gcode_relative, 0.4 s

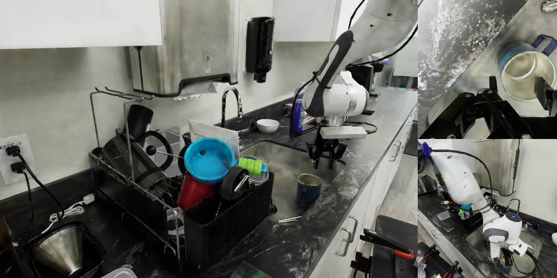R 373 -394 23, -2 0 -100, 84 54 -2, 49. Camera 254 534 465, 53 -77 -37, -83 -56 -1

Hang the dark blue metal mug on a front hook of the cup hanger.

G91 G1 X0.4 Y-2.7 Z-2.4 A0.1 B-0.1 C-0.3 S49.1
